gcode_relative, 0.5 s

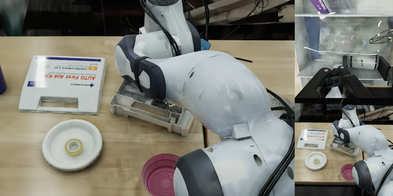R 651 -95 38, 5 -4 -100, -71 70 -6, 52. Camera -16 208 900, 60 -23 -77, -37 -93 -1

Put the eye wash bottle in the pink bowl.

G91 G1 X0.1 Y0.0 Z32.3 A-0.1 B-0.1 C0.1 S11.6
